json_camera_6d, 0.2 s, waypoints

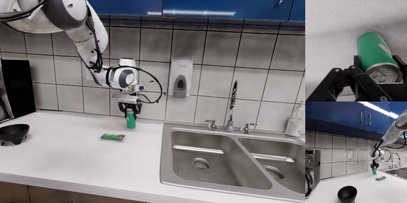R -130 93 892, -1 90 44, -97 -11 20, 57. Camera 382, 6 -97 -24
{"arm": {"position": [-0.130, 0.093, 0.892], "rotation": [-0.231, 0.428, -0.874, -0.973, -0.110, 0.203], "gripper": 0.057}}

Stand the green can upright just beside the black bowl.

{"arm": {"position": [-0.128, 0.067, 0.885], "rotation": [-0.230, 0.421, -0.877, -0.973, -0.116, 0.199], "gripper": 0.017}}
